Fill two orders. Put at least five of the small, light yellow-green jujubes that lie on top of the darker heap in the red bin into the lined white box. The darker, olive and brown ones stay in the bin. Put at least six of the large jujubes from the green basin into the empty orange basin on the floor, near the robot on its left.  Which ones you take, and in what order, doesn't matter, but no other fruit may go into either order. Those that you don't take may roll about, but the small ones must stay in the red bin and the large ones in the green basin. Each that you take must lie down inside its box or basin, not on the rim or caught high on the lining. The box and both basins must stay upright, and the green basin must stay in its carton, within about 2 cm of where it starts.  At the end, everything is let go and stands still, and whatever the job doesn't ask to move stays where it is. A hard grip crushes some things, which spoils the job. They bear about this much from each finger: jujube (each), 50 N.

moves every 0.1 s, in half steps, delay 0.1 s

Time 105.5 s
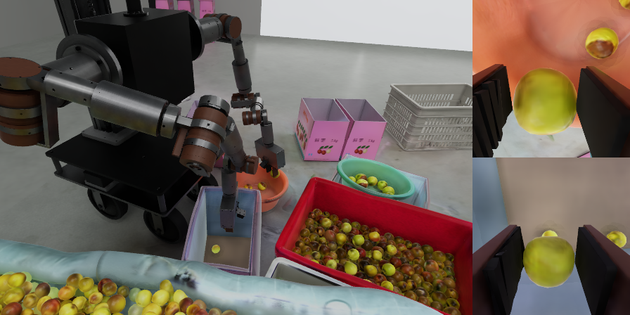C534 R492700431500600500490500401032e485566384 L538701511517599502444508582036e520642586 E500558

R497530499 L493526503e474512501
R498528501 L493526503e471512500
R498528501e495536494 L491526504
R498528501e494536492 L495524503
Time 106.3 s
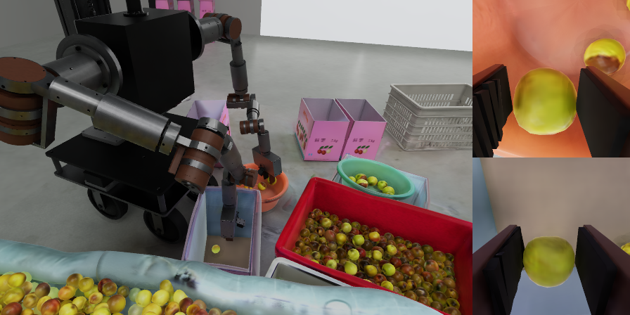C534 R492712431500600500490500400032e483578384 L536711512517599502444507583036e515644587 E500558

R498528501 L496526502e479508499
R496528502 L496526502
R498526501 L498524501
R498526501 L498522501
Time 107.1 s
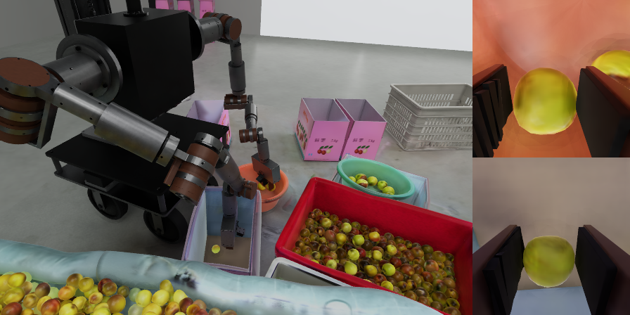C534 R491722431500600500491500400032e480588385 L535721512517599502444507583036e511645587 E500558

R497514504 L500512500
R498514501 L500512500
R498512501 L501512502
R500510500 L501510502
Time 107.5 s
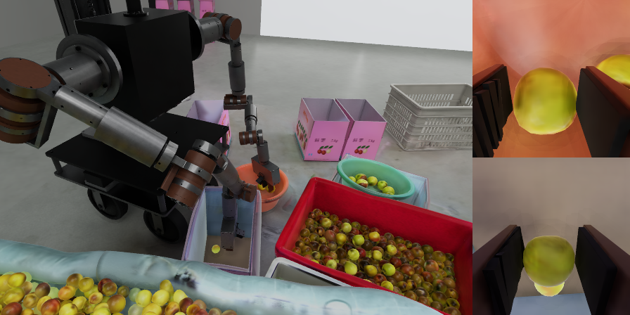C534 R491725431500600500490500400032e478591385 L535724513517599502444507583036e511646587 E500558

R500510500 L498508501
R498510501 L500508500
R498508501 L500508500
R500508500 L500508500
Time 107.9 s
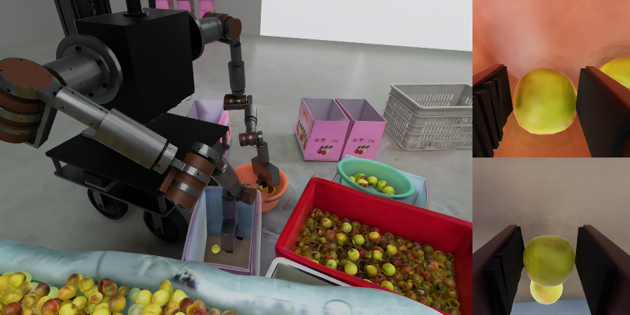C534 R491727430500600500490500400032e478593385 L535725513517599503444507583036e511646587 E500558

R500508500 L499508498
R498506501 L500506500
R498506501 L498506501
R500506500e495516494 L498506501
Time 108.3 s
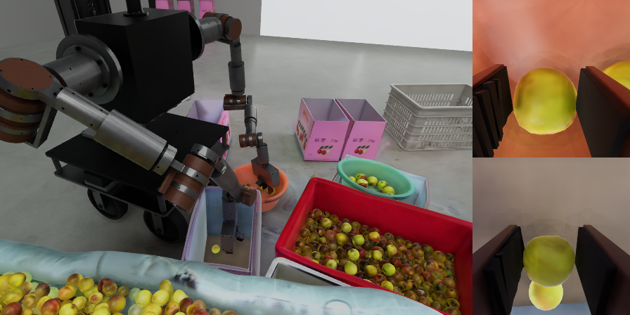C534 R491729430500600500490500400032e477594385 L535727513517599503444507583036e511646587 E500558

R501506502e494516492 L500506500
R500506504 L500506500
R498508501 L500506500
R498508501 L500506500
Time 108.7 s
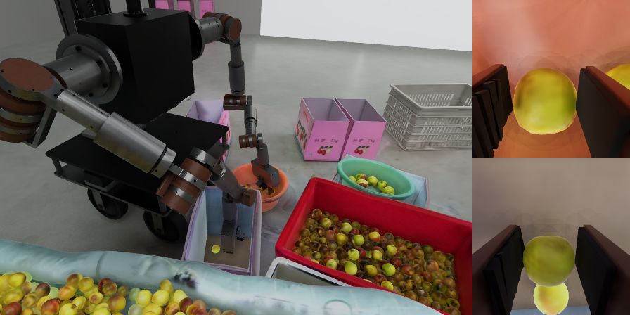C534 R491730431500600500490500400032e476597384 L535728513517599503444507583036e510646587 E500558

R498506501 L500506500
R500506500 L500506500
R500506500 L500504500
R500502500499498503514 L498502501502502499520
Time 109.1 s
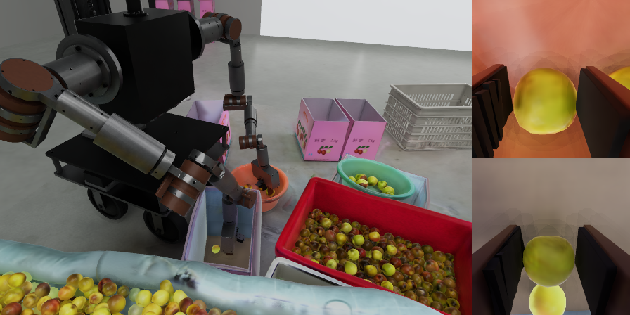C534 R491731430500600500490500400032e476598384 L535729513517599503444507583036e510646587 E500558

R500500500499498503514 L498502501502502499520
L499502498500500500505
hold
hold
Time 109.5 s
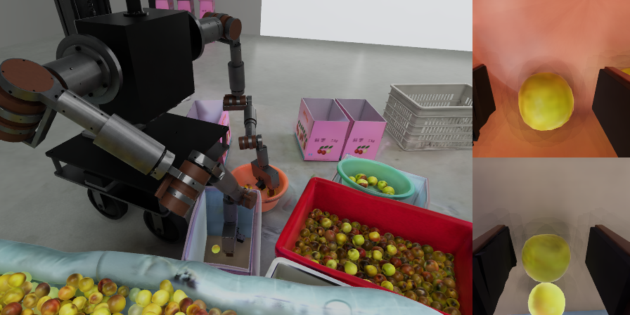C534 R491731430499600499491499400046e476598384 L535729513517599503445507583055e510646586 E500558

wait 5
R500490500 L501488502
R500478500 L500478500
R499474498 L499476498
R500472500 L500476500
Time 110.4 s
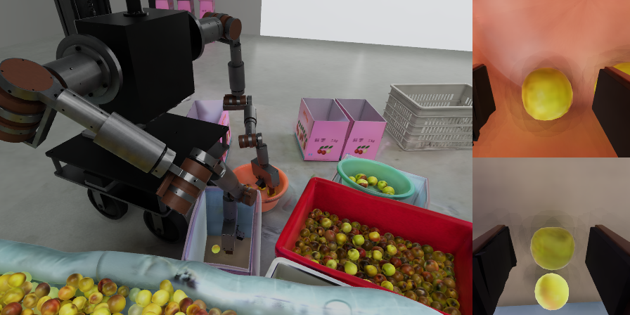C534 R491728431499600500491500400046e477596384 L535726513517599503444507583055e510646587 E500558

R504472498 L500476500
R502474499 L499476498
R501474497 L499476498
R502472499 L502476499
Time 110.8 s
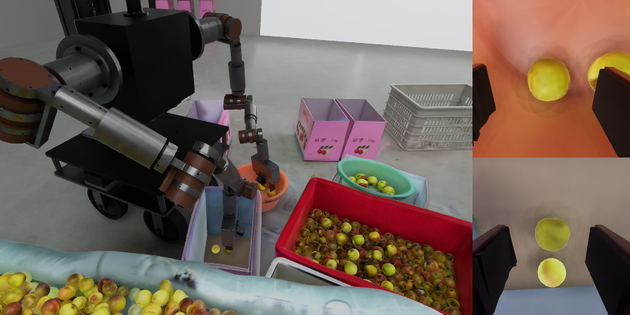C534 R491722431499600500491500400046e479590383 L535721513517599503444507583055e511646587 E500558

R504472498 L502476499
R504474498 L501476497
R502474499 L501476497
R502474499 L502476499
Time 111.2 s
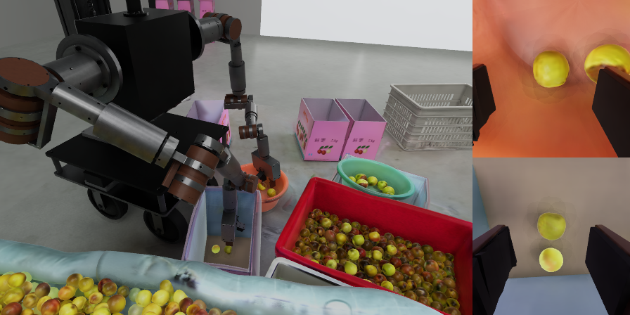C534 R491717431499600500491500400046e481586381 L535716513517599503444507583055e512645587 E500558

R502472499 L504476498
R501472497 L505478497
R502474499e503484483 L505476497
R502474499e504486485 L505476497
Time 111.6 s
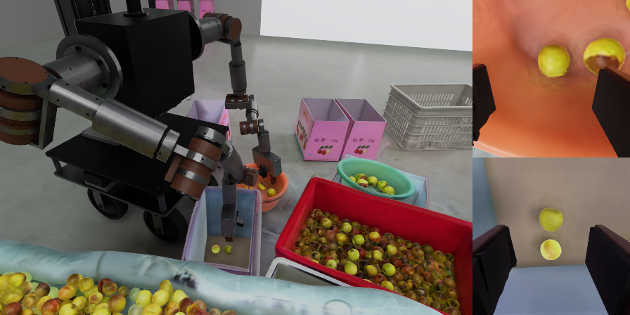C534 R491710431499600500492500400046e482580380 L536710512517599503444507583055e513645587 E500558

R500474500 L507478497e497502495
R502474499 L508478498
R504472498 L507478497498498501500
R502472499 L511478495496494502500
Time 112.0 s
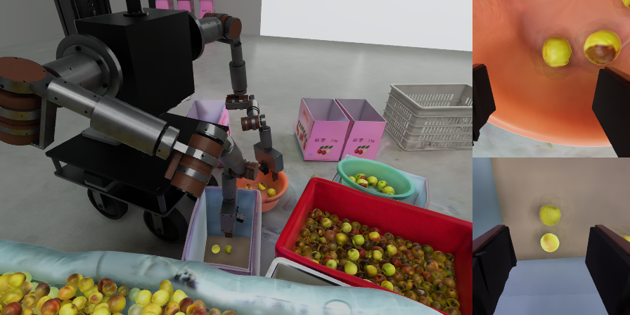C534 R491704431499600500492500400046e483576378 L537705512517599503444507583055e514645586 E500558

R502472499 L514478496496494502500
R502474499 L512478497498494501500
R504474498 L512478497498494501500
R502474499 L513480494498494501500
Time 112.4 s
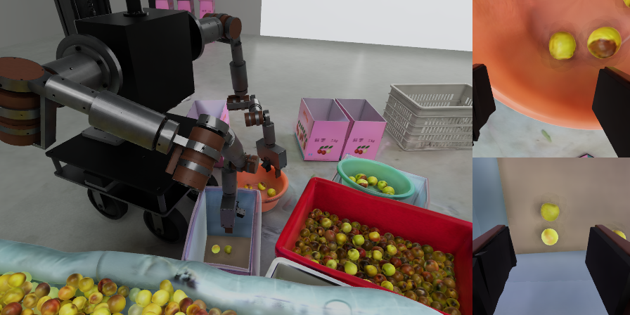C534 R491698431499600500492500400046e484571377 L540700512516599502441508580055e515645584 E500558

R504472498 L515482495496492502500
R504472498 L517482494496492502500
R505474497 L518482496496492502500
R505474497 L517482494496492502500
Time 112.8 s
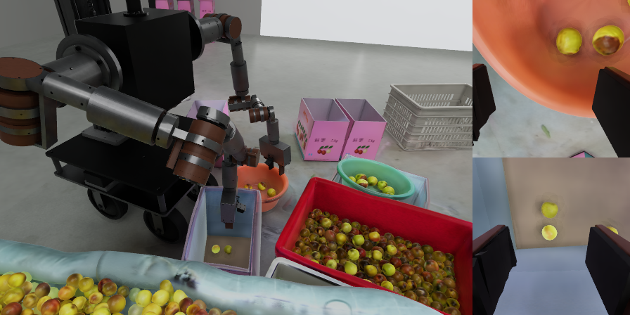C534 R492693431499600500492500400046e484566375 L543696511514599501436509577055e516644583 E500558

R505472497 L517482494496490502500
R504474498 L517482494496490502500
R505474497 L518484496496492502500
R509474496 L519486493496492500500
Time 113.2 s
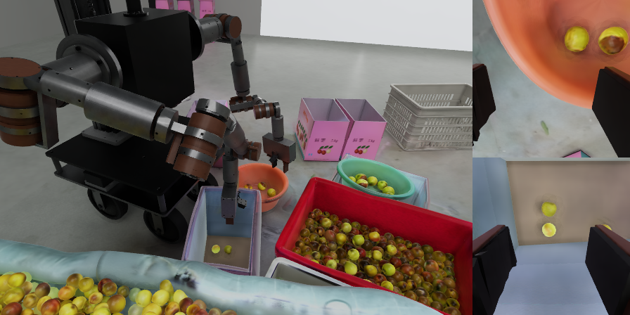C534 R492687430499600500491500400046e485562374 L547692510513599499431509572055e518644581 E500558

R510474493 L519486493496492502500
R508474494 L519484493496492502500
R509476496 L522484494496490502500
R509476496 L520486495496490502500
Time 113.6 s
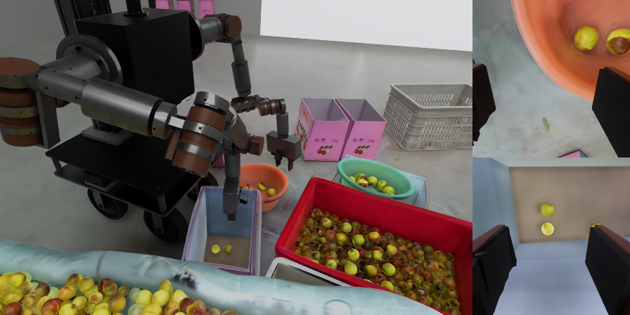C534 R494681429499600500491500400046e485557372 L551688508512599497427511567055e519643579 E500558

R512476492 L520486495496492502500
R514478491 L519486493496492502500
R514478491 L521484492498490501500
R514478491501500497500 L519484493496492502500
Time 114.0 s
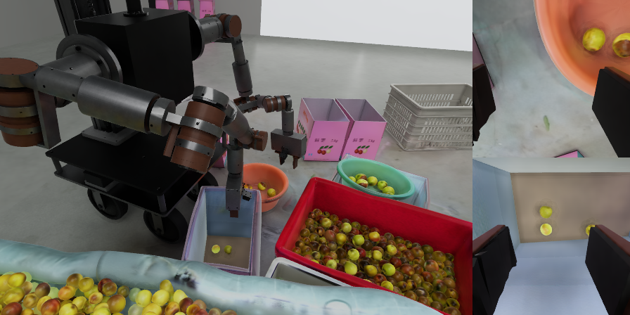C534 R496676428499600500491500400046e484554369 L555685507511599495422511562055e521642577 E500558

R514478491 L522484494496492500500
R514478491 L520486495496492502500e499500485
R518480491499496498500 L519486493496492502500e500500482
R519482489498494496500 L519486493496490502500
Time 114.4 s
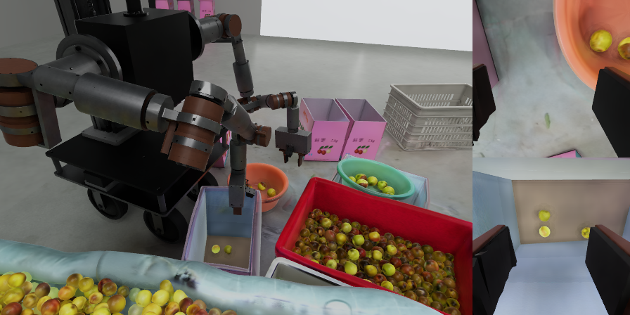C534 R499671426500600500492500400046e484550367 L560682506510599493418512556055e522642574 E500558

R519482489 L520484495496490502500
R519482489498496496500 L520484495496492502500
R519482489498494496500 L522486494496492502500
R517482490501496497500 L519486493496490502500
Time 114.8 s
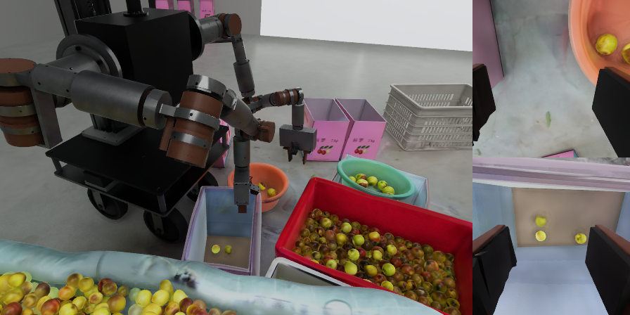C534 R503667424503600499496499400046e483548365 L564678505509599491415512550055e524641571 E500558

R519486489501496497500 L519484493496492502500
R522488485498496496500 L519484493496492502500
R523488487498496496500 L520486495498490501500
R523488487498496496500 L522486494496492502500
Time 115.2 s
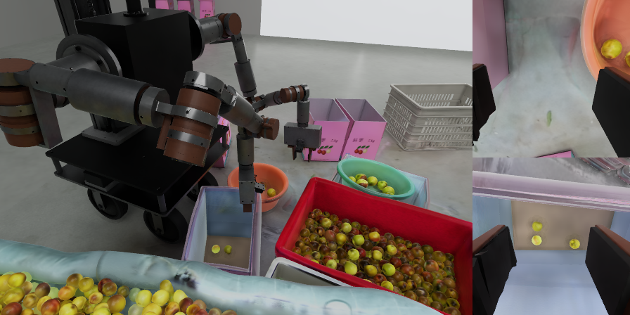C534 R507664421505600499500499400046e483545363 L568675503509599490411512544055e526639569 E500558

R520488486499496498500 L522484494496492502500
R520488486501494497500 L520484495496490502500
R523490487500496496500e496484497 L519486493496492502500
R523492487498496496500e499484503 L519486493496492502500
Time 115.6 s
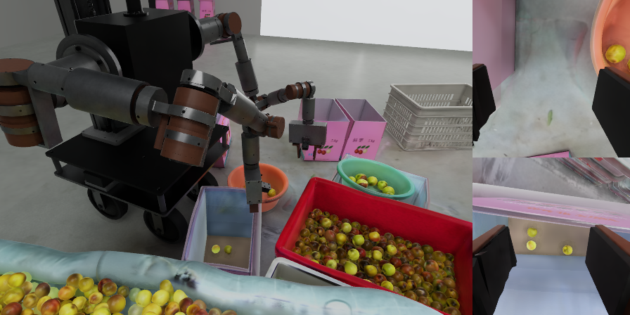C534 R511661418507600498503498400046e482544361 L572672502508599488408512538055e528638566 E500558

R524492484 L519484493496490502500
R522492485499496498500 L520484495496492502500
R522492485498494496500 L522486494496492502500
R522494485 L520486495498492501500
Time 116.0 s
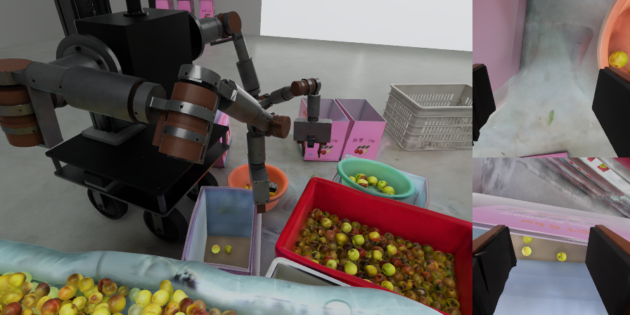C534 R516659416509600498507497400046e481542360 L577669501507599486406512532055e530636564 E500558

R523494487501496497500 L519486493496492502500
R523494487500494496500 L521486492496490502500e503494483
R524494484e498490501 L522486494496490502500
R524494484499496498500e499490503 L519486493496492502500
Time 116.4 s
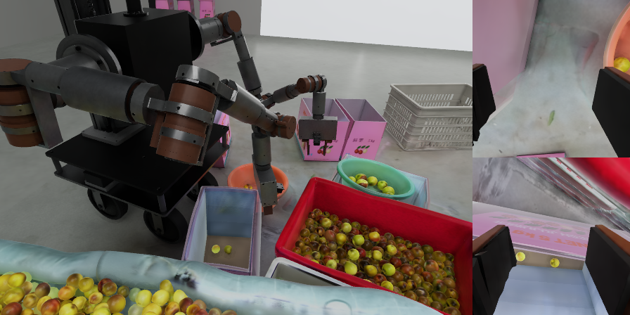C534 R520658413511599498510497401046e481542359 L580666500507599484404511526055e532634561 E500558

R524494484498494496500 L520486495496492502500
R522496485 L521486492496492500500
R522496485498496496505 L521486492498492501500
R524496486498494496505 L519486493496492502500
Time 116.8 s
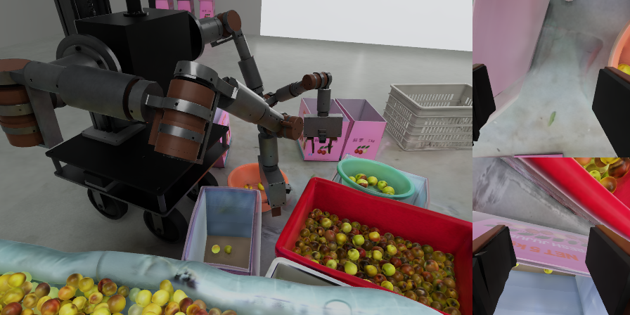C534 R526656409514599497514495401047e481540358 L585662499507598482402510519055e534632559 E500558

R524496484 L521486492496490502500
R524494484500496496500 L522488494496490502500
R522496485500496496500 L523488492496492502500
R522496485499496498500 L521488492496492502500
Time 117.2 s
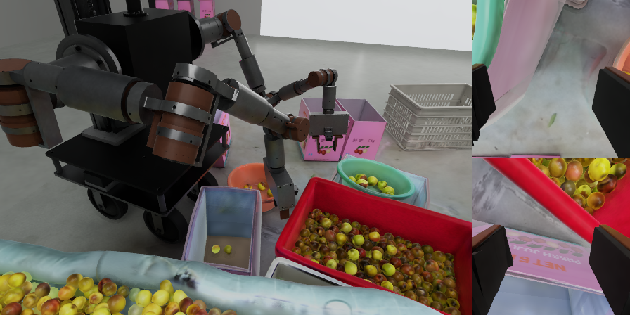C534 R532655406517599497518494402050e480540357 L590660497507598481401509512055e537630556 E500558

R524496486499496498500e500494504 L521488492496492502500
R523498487498496496500e500492504 L521492492496492502500
R524498484498496496500 L523492492496490502500
R524498484499496498500 L523490492496490502500
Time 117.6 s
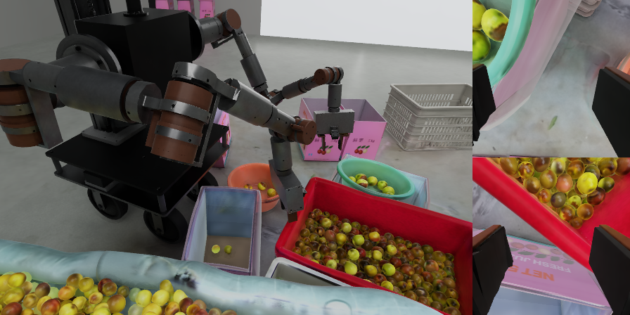C534 R537654403519598497521493402050e480540356 L594657496507597478400508505055e539627554 E500558

R524498484499496498500 L523490492496492502500
R523498487500494496500 L521492492496492502500
R522500485500496496500 L521494492498492501500
R522502485499496498500e502500504 L522496490498492501500
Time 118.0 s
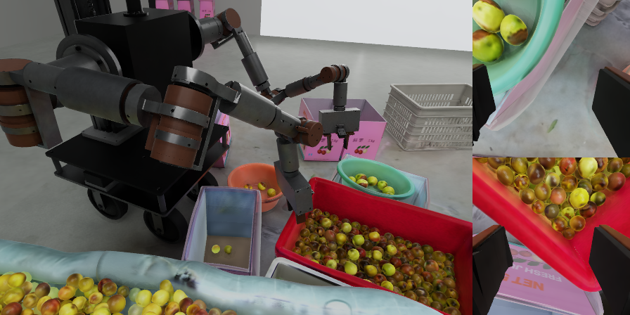C534 R541654401521598498524492403050e480541355 L599656494507597476400507499055e541625552 E500558

R522504485499496498500e501500506 L523496489496492502500
R523504483498496496500 L523496489496492502500
R524502486 L523498489496490502500
R523502487499496498500 L522498490496490502500
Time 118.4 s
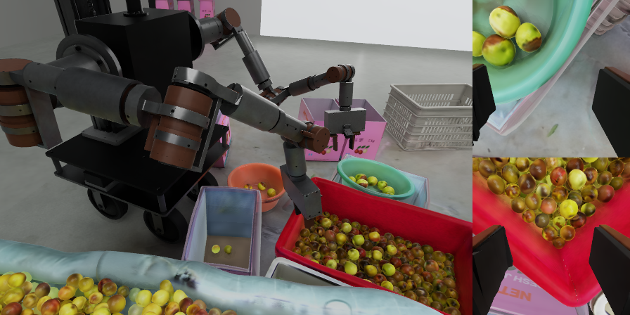C534 R547654396524597498527491404050e480542355 L604655492508596475401506491055e544622550 E500558

R521508488498494496500 L520502491496492502500
R520512486 L521508488496492502500
R520514486501496497500 L521510488496492502500
R521514488500494496500 L519508489496492502500
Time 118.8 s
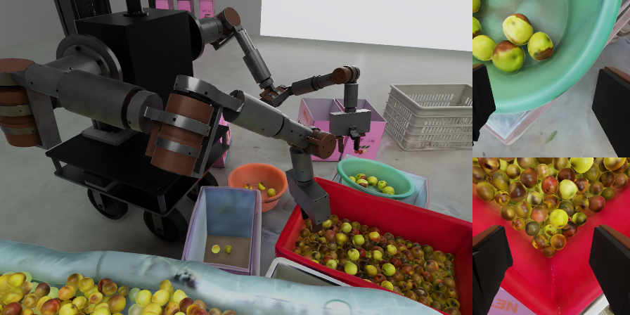C534 R552656394526597498531490405050e480545355 L609656489508596472401504485055e545620548 E500558

R519514489e504508509 L518508487497490504500
R519514489499496498500e502508510 L518508487497492504500
R515518489498496496500 L516510488496492502500
R510524493499496498500 L516514488498490501500
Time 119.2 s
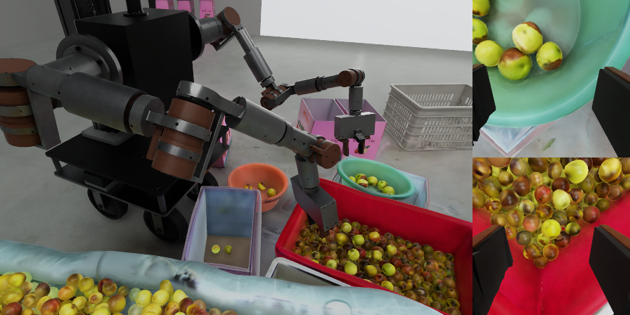C534 R556659391528596498534488407050e481547356 L613658486509595471402502478055e546618546 E500558

R510526493499494498500 L515516489498492501500
R511526495 L515514489496492502500
R510526493499496498500 L517516490496492502500
R510526493498494496500 L516516488496492502500
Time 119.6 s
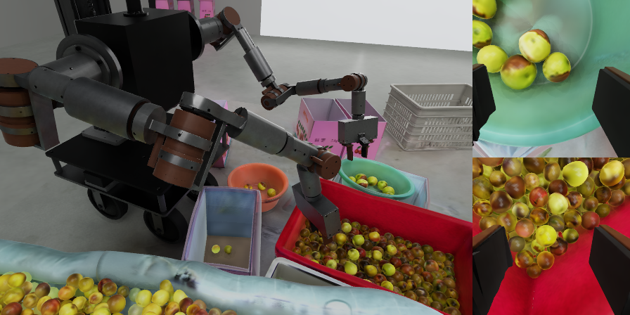C534 R559664389530595499537487408050e481552356 L617661484510595469404501472055e547616545 E500558

R506526495498496496505 L513516490496492502500
R507524497499496498505 L511514490498494501500
R507524497 L511514490499494503500
R505522497499498498500 L511514490498494501500
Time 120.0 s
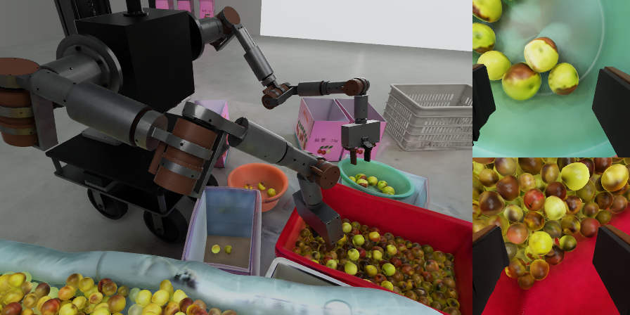C534 R561669388532595499540485409055e482556356 L620664481511594468406499467055e547615543 E500558

R504518498 L510512493498494501500
R505516497500498500500 L508512494
R505516497501496497500 L508508494498496501500
R504516498 L506508493
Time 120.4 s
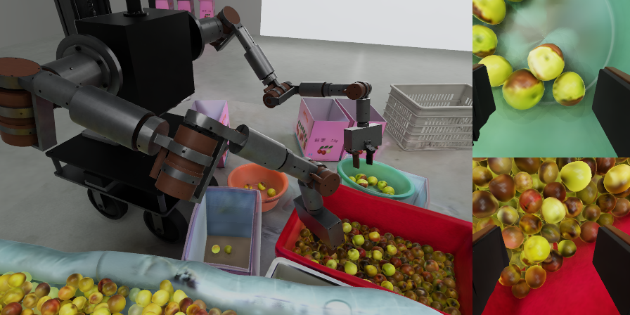C534 R562672388533594499541485410055e482560357 L622667480511594467407498463055e548613542 E500558

R503514496e502504510 L505508496498498501500
R500508500e502498510 L503504496
R501506497 L501506497
R504508498 L501508497
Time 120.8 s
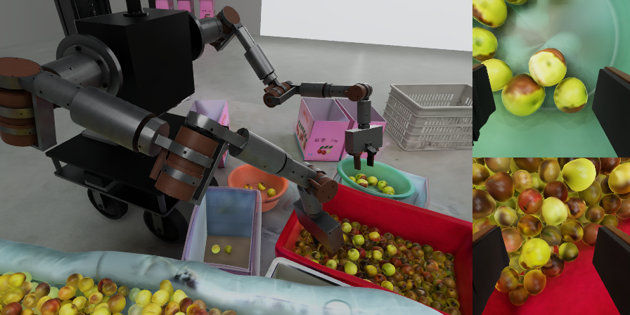C534 R562675387534594500542485410055e482561358 L623668479511593466408497462055e548613542 E500558

R504508498 L501508497
R502508499 L501508497
R503508501 L501506497
R503508501 L501506497
